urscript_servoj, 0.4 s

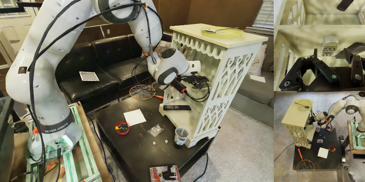R joints -4 41 -2 -113 7 200 -4, 755 -95 443, 70 -11 -71, 16 99 0, 63. Camera 82 -498 900, 42 70 -58, 85 -52 -1
servoj([-0.0747, 0.7151, -0.0294, -1.9690, 0.1301, 3.4897, -0.0712])
rq_move(65)

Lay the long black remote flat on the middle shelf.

servoj([-0.1083, 0.5001, 0.0473, -2.2196, 0.1302, 3.4312, -0.0072])
rq_move(63)
